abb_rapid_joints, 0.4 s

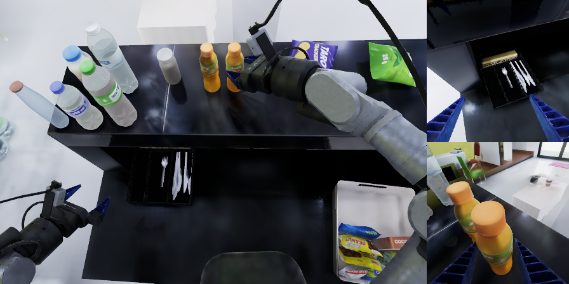R joints 42 -159 -59 -76 9 -24 54, 606 -32 502, 64 66 -39, 69 -72 -9, 56. L joints 45 66 58 -123 109 51 117, 340 408 313, 75 -33 -57, -39 -92 1, 103. Camera 141 -10 1099, 39 7 -92, -4 -100 -9
T_ROB_R: MoveAbsJ [42.4,-158.9,-59.4,-76.4,9.1,-24.3,54.1], vmax, fine, tool0;
T_ROB_R: g_MoveTo 55.8;
T_ROB_L: MoveAbsJ [44.6,65.6,58.1,-123.4,109.4,51.2,117.2], vmax, fine, tool0;
T_ROB_L: g_MoveTo 103.4;

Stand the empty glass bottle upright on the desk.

T_ROB_R: MoveAbsJ [40.9,-157.3,-58.5,-77.9,9.3,-25.2,54.5], vmax, fine, tool0;
T_ROB_R: g_MoveTo 56.3;
